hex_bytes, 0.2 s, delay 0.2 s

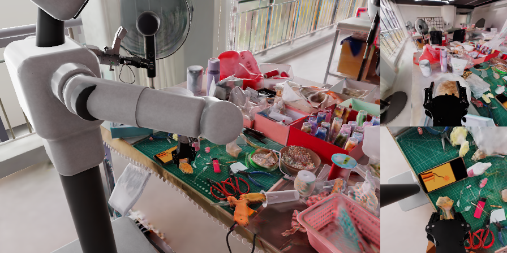R -28 674 858, -7 98 21, 96 1 28, 36. L -197 449 1326, 90 26 35, 36 2 -93, 70. Camera 713, 0 51 86, 100 0 0

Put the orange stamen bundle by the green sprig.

7F380384F800800800FFF800800800800800800000
